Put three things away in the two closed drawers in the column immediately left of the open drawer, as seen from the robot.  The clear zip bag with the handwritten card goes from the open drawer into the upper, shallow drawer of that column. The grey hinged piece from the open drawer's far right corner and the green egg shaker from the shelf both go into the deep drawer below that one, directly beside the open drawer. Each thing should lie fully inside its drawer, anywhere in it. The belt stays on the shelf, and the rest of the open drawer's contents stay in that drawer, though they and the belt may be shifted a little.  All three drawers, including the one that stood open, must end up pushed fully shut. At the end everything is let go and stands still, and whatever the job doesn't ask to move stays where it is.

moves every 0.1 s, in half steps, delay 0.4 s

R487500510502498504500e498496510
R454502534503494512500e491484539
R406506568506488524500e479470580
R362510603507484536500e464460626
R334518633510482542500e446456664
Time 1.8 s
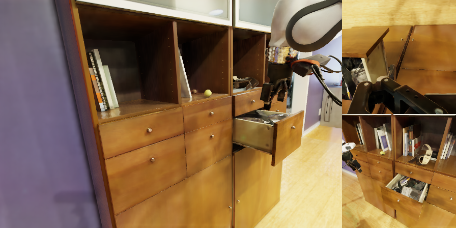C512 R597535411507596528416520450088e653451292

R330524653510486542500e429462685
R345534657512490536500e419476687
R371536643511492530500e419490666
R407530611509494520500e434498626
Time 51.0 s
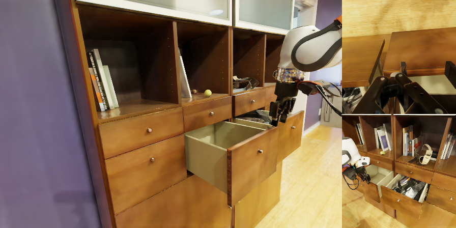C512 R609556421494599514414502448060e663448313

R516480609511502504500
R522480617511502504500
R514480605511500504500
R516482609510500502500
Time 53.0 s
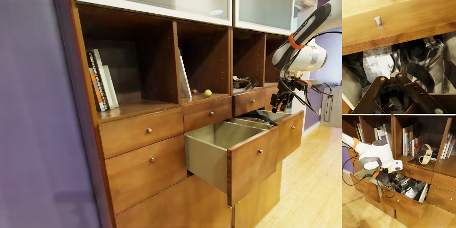C512 R639556471489597523408499461060e640449346

R502506626515502500500
R501506635514504502500
R496502618513502501500
R497506620512502501500
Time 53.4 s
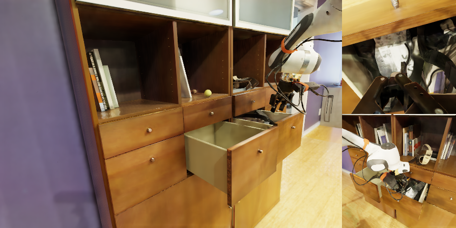C512 R644558482488596527406498465060e634453356

R493506617512500503500
R490504616512500503500
R490502610512500503500
R484498597512498501500
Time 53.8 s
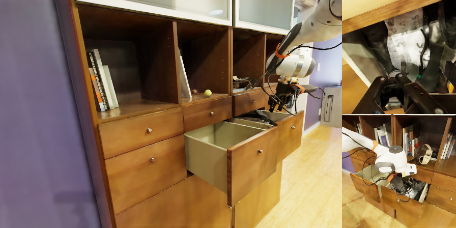C512 R649561493488594531405498469060e631458365

R477496587512496501500
R474494579510496502500
R472492574510496502500
R472490570510496502500
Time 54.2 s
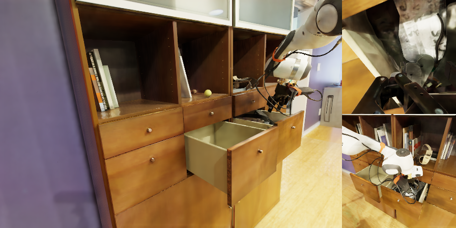C512 R652564503487594533404497473060e631464373

R472490565510496502500
R470490561510496502500
R469490562510496502500
R467490559510496502500
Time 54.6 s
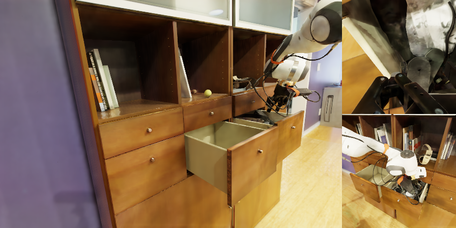C512 R654565508487593534403496474060e631468378

R465490555509494500500
R465488549509494500500
R463486545509494500500
R462486541509494500500
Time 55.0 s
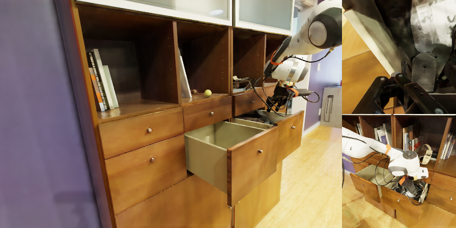C512 R656566511486593535403495475060e632470380

R462486541509494500500
R461486539509494500500
R466488537509494500500
R479492527506496499500
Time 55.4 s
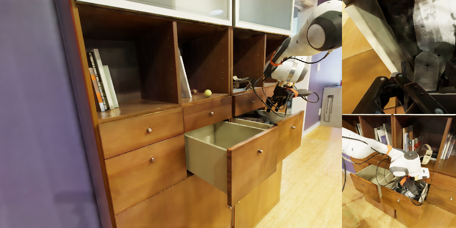C512 R656566513487593535403495475060e632472381

R491496515
R501498506
hold
R504498498
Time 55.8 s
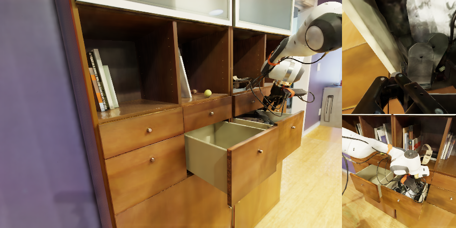C512 R652565516485592537404495473060e631473382

R504498498
R503498497
R502500495
R502500495
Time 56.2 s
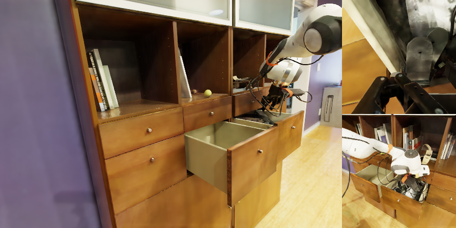C512 R651564518485591538404495472060e631474383

R500500496
R500500496
R499500494
R498500495
R495522502
R491538510
R492550517501502502500
R493548518
R492542521
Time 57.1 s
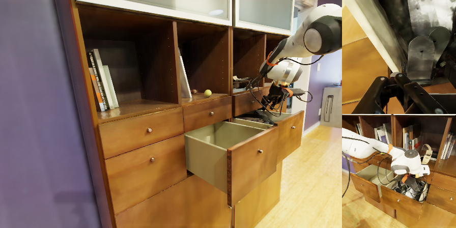C512 R651564518485591539404496472060e631474383

R493532523
R494524525
R494520527
R494518527
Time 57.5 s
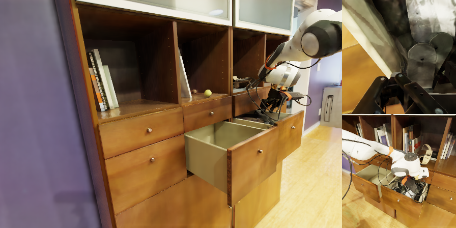C512 R650570519485591538404496474060e630476385

R497518528
R497518528502500504500
R499516527
R500510524
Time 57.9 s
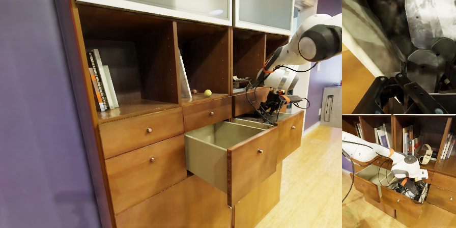C512 R649574519486591538404496474060e629478386

R501506522
R500502520
R500500520
R497500519
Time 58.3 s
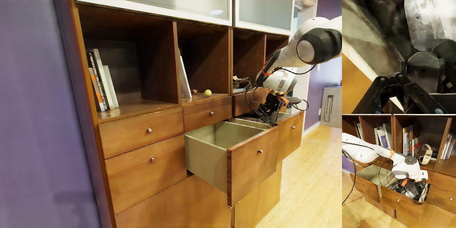C512 R649577520486591538404496474060e629480387

R499500518
R500500515
R503502512
R501502506
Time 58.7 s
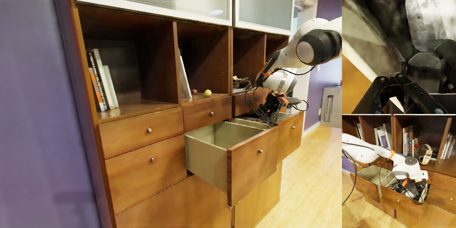C512 R649577521486591538404496474060e629481388

hold
R497502499
R497500497
R498500496
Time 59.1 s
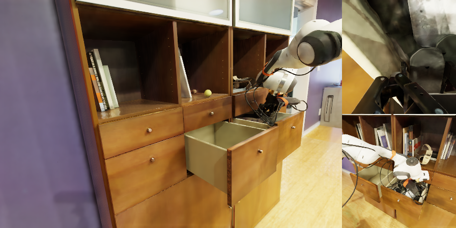C512 R649577523485591539404495474060e630481389

R498500496
R498500496
R498500496
R498500496
R498500496
R498500496
R498500496498500501460
R498500496500500500460
R500500496500500500460
R500500496500500500460
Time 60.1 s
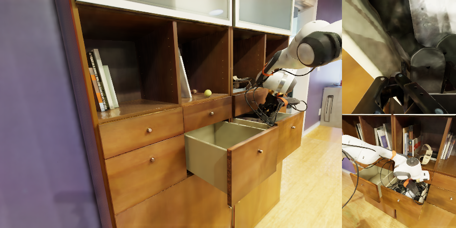C512 R649577523484591539404495474060e631482389

R500500496500500500460
R500500496500500500460
R500500496
R500500496
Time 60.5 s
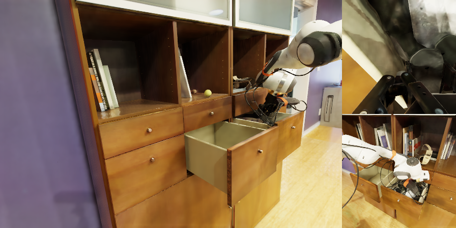C512 R649577523484591539404495474047e631482389

R500500496
R500500496
R505492487
R509484476
R518480452
R528478430
R529458417
R525440408
R516404409
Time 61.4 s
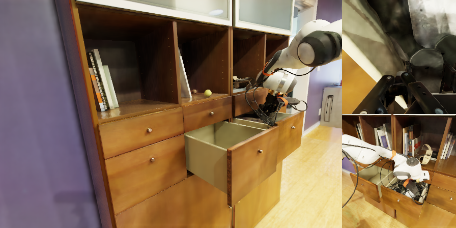C512 R649577523484591539404494474047e631481388

R511376412
R504360430
R499356444
R495398460
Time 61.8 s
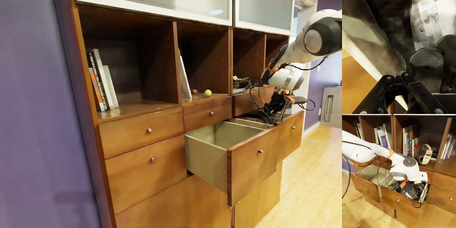C512 R653574514484591538403494475047e632473383

R497440473
R499476483
R502496490
R504498494
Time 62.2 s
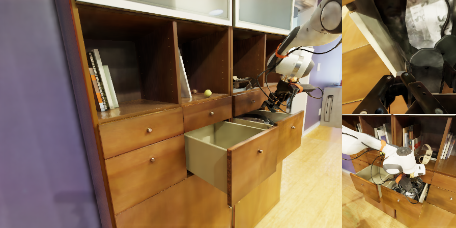C512 R655555506485591539404496473047e634463372

R504494498
R503490501
R501490502
R501492502
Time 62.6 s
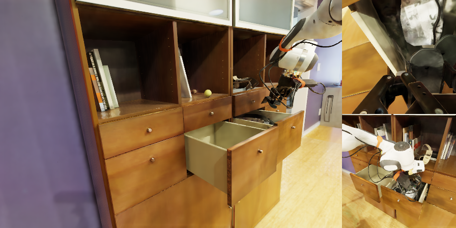C512 R654551503484591539404494473047e635459367

R499492503
R498496501
R498498501
hold
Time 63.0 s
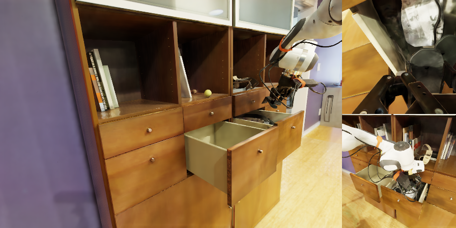C512 R654551503484591539404495474047e635459367

hold
hold
R476500485497498499490
R452500467497494497490
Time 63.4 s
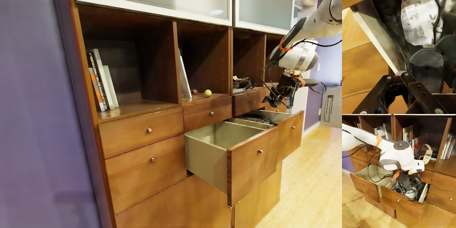C512 R654550503484591539404495474047e635459367

R452500467497496497490
R440498454497494499490
R436498445499494498490
R433498438498492496490
R449498449501494497490
R444498448501494497490
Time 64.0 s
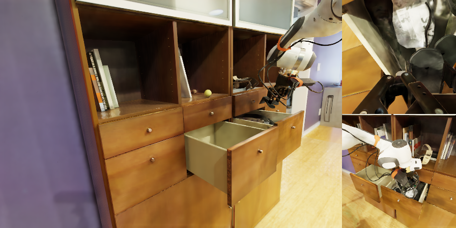C512 R648550500485592537404495472047e634458365

R443500447501494497490
R434500442501494497490
R448500453
R443498451502494499490
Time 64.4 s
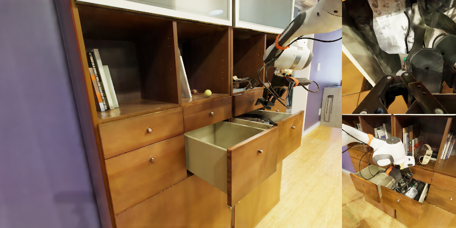C512 R638550493484593533406496467047e633454359

R440498448501494497490
R431496443501492497490
R443496455502494499490
R438496455503494501490
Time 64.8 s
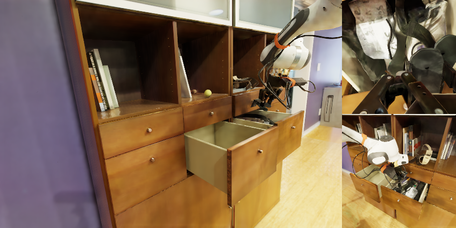C512 R629550486485594531407497464047e634452353

R437496452502494499490
R428496447502492499490
R439496457504494498490
R437496456503492501490
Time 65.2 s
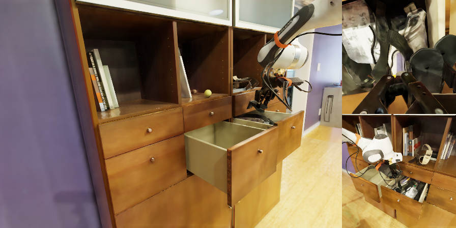C512 R620550479485595528408497461047e636450348

R436496454503492501490
R428496447502492499490
R442496458502494499490
R437496456500494500490
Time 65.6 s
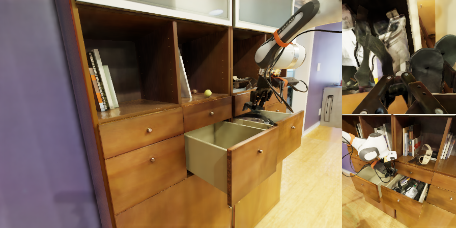C512 R611550472486596526410498457047e637448344

R435496452500492500490
R427496445500490500490
R442498454498492501490
R439496451498492501490
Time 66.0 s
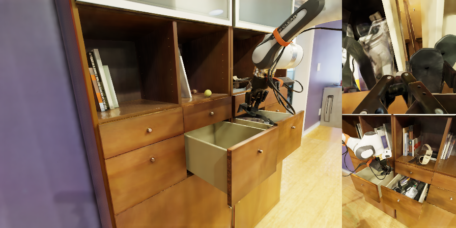C512 R601550465486596524411499454047e638447341

R438496449497492499490
R430496441497492499490
R443496451497494499490
R440500450498494501490
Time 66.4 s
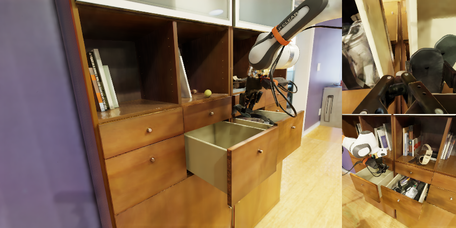C512 R592550459486596523413499450047e639447338

R439504451496492500490
R432506447496492500490
R430526452496492500490
R433546458497492499490
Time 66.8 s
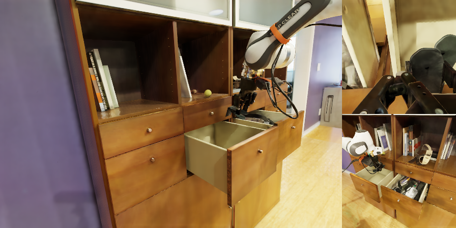C512 R582549452486597521415499447047e638446337

R455544474
R469564494
R477580512
R479598521
